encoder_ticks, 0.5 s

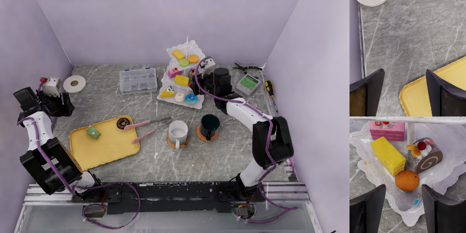R joints 17 95 62 12 -13 -5, 459 -122 183, 80 49 -34, 52 -85 0, 55. L joints 37 80 59 -24 33 28, 339 459 163, 81 -9 -58, -11 -99 1, 60. Camera -183 4 944, 52 -3 -86, -1 -100 2
2246,3125,2756,2184,1897,1992,55,2469,2962,2719,1779,2429,2372,60

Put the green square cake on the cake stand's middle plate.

2265,2978,2616,2166,1916,2001,55,2469,2962,2719,1779,2429,2372,61
